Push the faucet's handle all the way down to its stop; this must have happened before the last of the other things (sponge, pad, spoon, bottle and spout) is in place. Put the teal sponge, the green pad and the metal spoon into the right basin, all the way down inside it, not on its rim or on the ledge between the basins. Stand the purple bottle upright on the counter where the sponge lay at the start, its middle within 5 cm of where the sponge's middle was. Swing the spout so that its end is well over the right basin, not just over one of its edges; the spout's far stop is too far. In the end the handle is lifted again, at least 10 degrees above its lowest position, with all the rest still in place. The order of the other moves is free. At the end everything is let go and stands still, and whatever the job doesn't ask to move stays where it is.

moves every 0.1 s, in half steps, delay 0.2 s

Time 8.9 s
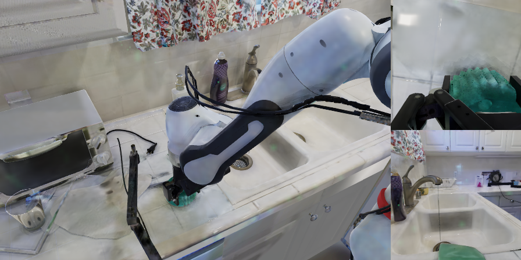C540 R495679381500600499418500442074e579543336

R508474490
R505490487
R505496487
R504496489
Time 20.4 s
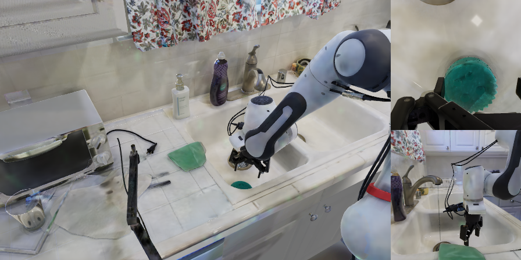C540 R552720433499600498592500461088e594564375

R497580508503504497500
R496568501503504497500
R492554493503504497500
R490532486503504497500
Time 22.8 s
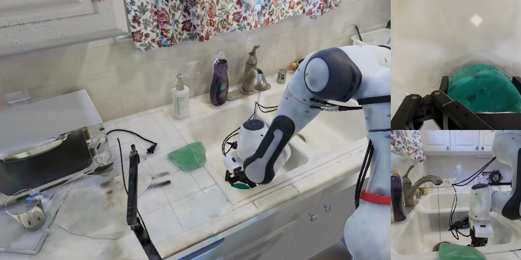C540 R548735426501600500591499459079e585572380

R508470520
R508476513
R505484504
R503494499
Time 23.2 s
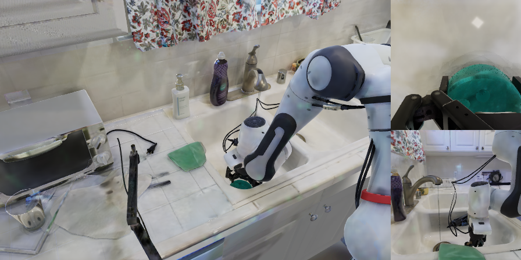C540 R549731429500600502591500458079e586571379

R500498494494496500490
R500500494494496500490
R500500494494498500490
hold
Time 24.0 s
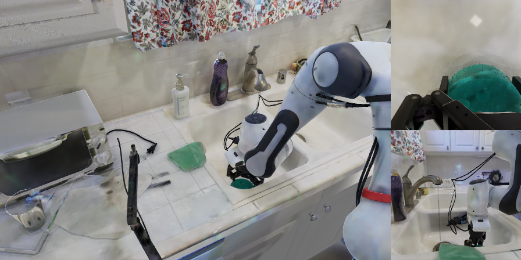C540 R550731428500600499591499459079e588570379

R498500506
R498502506
hold
hold
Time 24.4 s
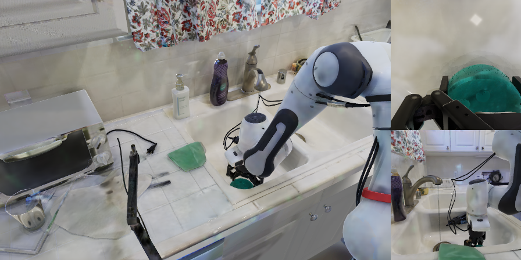C540 R549730428500600499591499458079e588570379

hold
hold
hold
hold
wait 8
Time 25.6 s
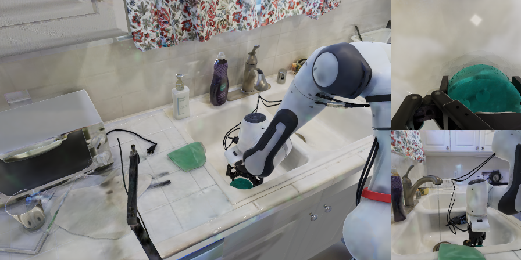C540 R549731428500600499591499458079e588570379

hold
R507450505
R509402510
R516374510502508501490
R525360507503516499490
R534376495501530498490
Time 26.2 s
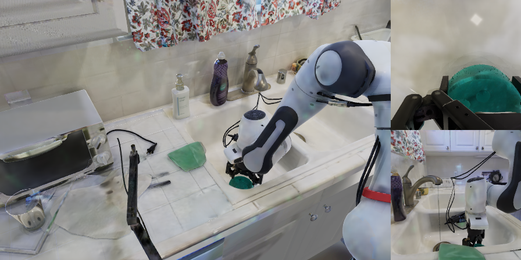C540 R548724431500600499590500457078e590567376

R536400483499540497490
R533418478499550497490
R531428477498554499490
R531430477500556500490
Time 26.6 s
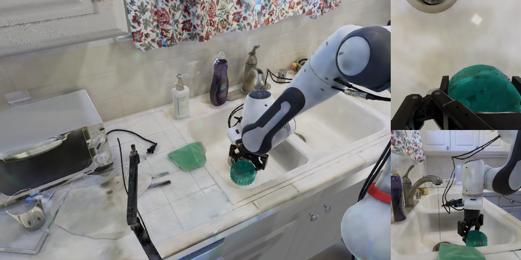C540 R551708434500600499579500439078e593557367

R533430480501558498490
R535430480501558498490
R534428482499560497490
R536430483499560497490
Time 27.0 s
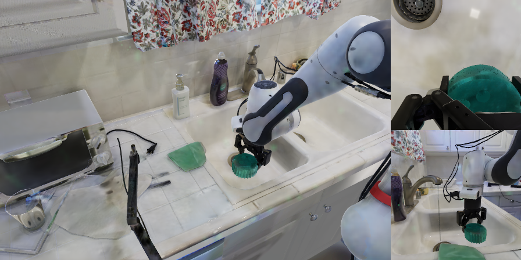C540 R553700434499600499562500422078e594553361

R538430484501560498490
R539436486501558498490
R541438487501558496490
R545444488499558496490
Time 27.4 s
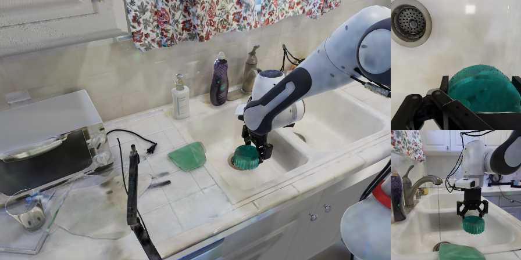C540 R556691435498600499537500407078e594548355

R546446491499560496490
R549452492501560498490
R550454497501560498490
R554458498501560498490
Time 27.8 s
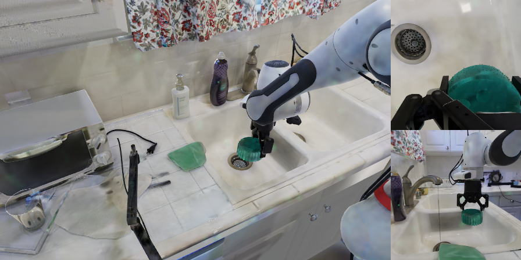C540 R560684436499600499509499400078e594545349

R557460501499560497490
R560462504499560497490
R562464509499560497490
R567468515499560497490
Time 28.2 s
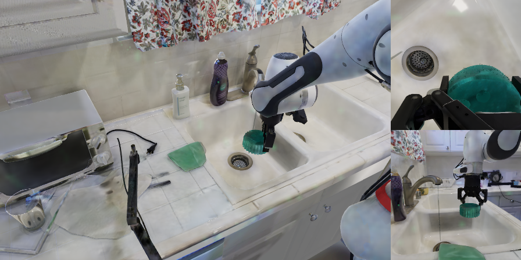C540 R566679438498600499480499402078e595544346

R567472520499560497490
R570478525499560497490
R573482528501560498490
R575488529501560498490
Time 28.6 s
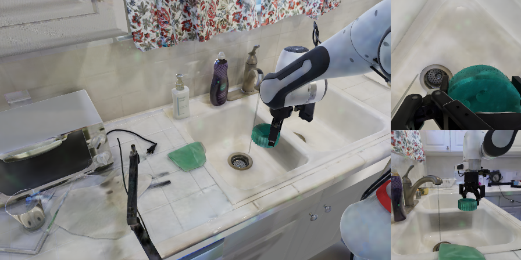C540 R575676441499600500453499412078e596543345

R576494531498560499490
R575498533498560499490
R575502535498560499490
R572504536498560499490
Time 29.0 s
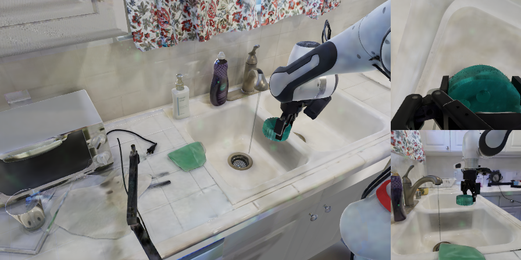C540 R586674446499600501427500431078e599544346

R572504536496560499490
R571504538496560499490
R573502539498560499490
R575504539498560499490
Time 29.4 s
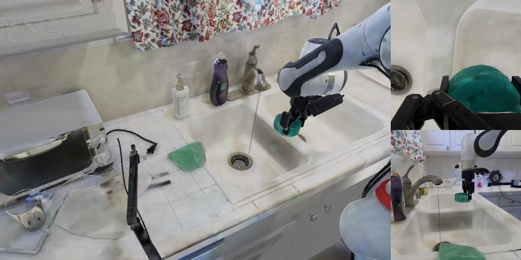C540 R595674451499600501412500452078e600545349

R575504539497560501490
R575504539497560501490
R575502539497560501490
R573504539496560501490
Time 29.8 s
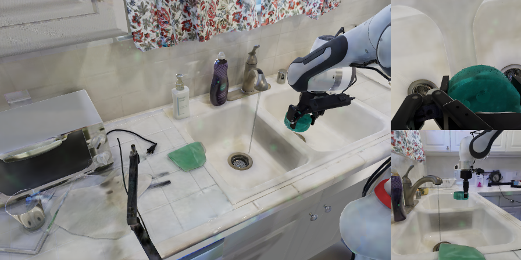C540 R605674456499600501402499479078e603547353

R573504539496560501490
R571508538498560499490
R571512538498560499490
R570516536498560499490
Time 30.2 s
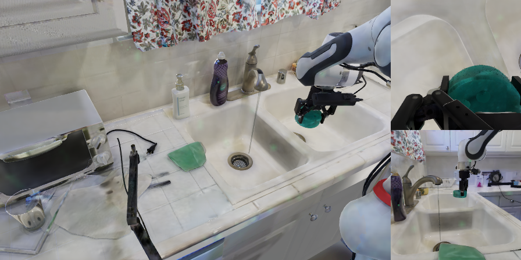C540 R616674463499600501401499511078e605550358

R570520536497562501490
R568522535497562501490
R568526535497560501490
R572536536496554501490
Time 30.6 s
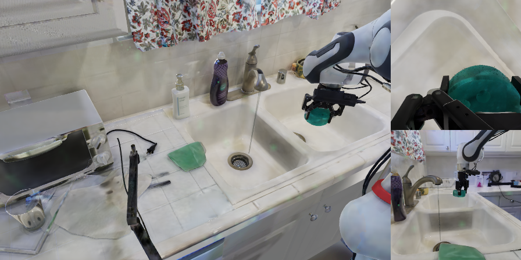C540 R623676467499600502407499536078e607553362

R577546540496546501490
R583554542496542501490
R568546535497532501490
R565554534498530499490
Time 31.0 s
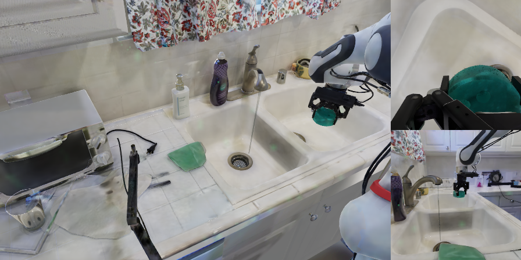C540 R633681472500600501418499557078e609558368

R563558533498532499490
R568566537498534499490
R559556531500528500490
R563562533500528500490
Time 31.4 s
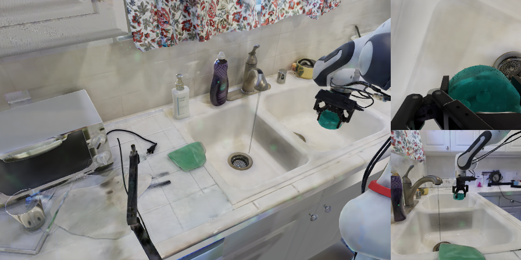C540 R641690476500600500428500569077e612566375

R564566535500530500490
R569572539500534500490
R560562534501528498490
R559568531501524498490
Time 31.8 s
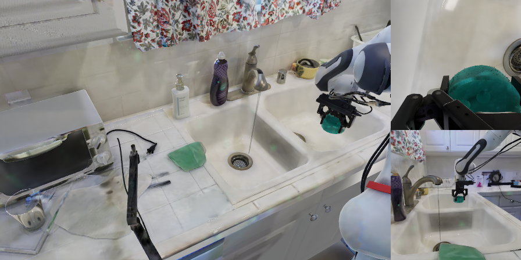C540 R648700480499600500437500578077e615574381

R559572531503524499490
R565578534502524501490
R560566530503520499490
R558572529503514499490
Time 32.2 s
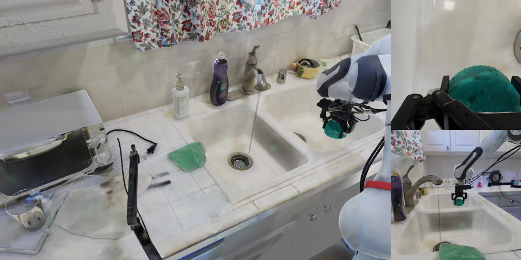C540 R653709483499600499444500583077e617584386

R556578528503510499490
R553578529503508499490
R550578526503508499490
R546570525503506499490
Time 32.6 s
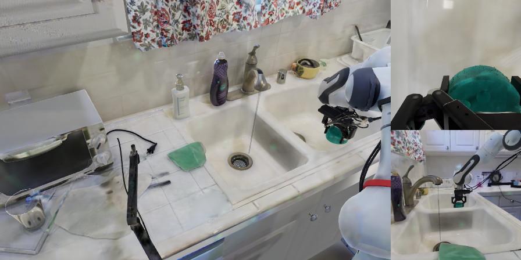C540 R658719485500600499447501585077e620593389

R541558523503506499490
R534538518504506501490
R531530515504506501490
R528524512504506501490
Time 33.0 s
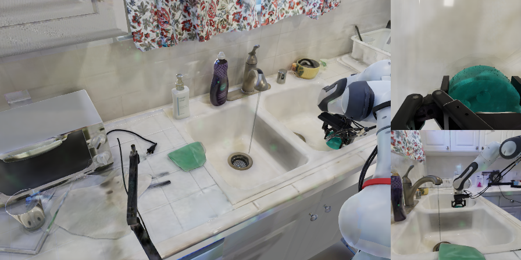C540 R661729487500600499447501585077e622602391

R526522509
R525522509
R525522507
R525522507
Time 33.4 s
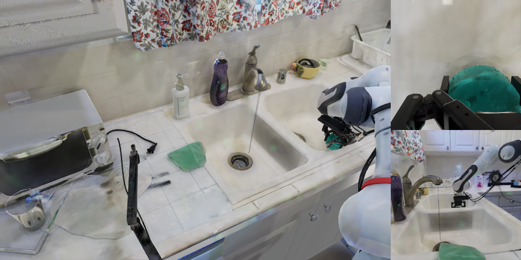C540 R663732488500600500447501585077e623607392

R525522507
R523516506
R521510505
R520506503
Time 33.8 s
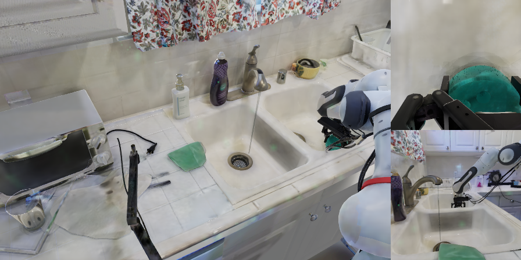C540 R663734489501600500447501585077e623609392

R518502502
R518500502
R517500500501504503514
R515502499499504502511
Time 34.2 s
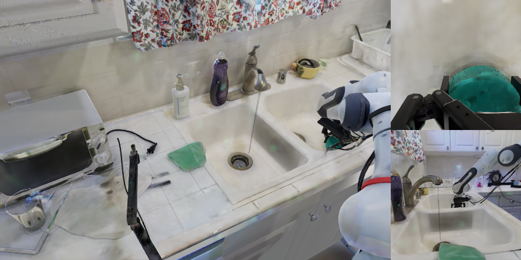C540 R664734489501600500448500585077e624610392

R510502497499502502511
R504502499500502500505
hold
hold
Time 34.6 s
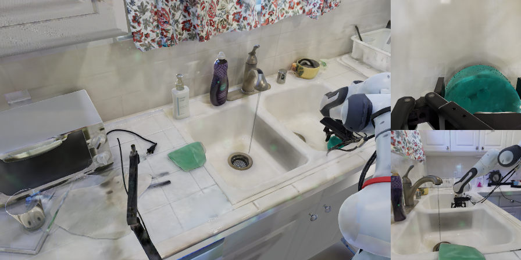C540 R666735489499600501449499586088e625611392

hold
hold
hold
hold
